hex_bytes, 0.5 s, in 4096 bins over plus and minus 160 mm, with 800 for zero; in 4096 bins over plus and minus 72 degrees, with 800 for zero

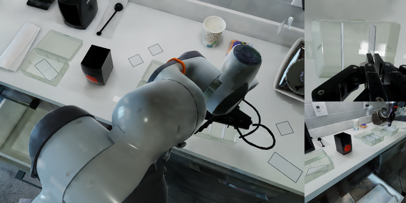R 210 869 387, -3 100 -1, -97 -2 26, 5. Camera 962, 0 89 45, 100 0 0

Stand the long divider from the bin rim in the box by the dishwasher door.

7FE8058008037FB7FDFFF
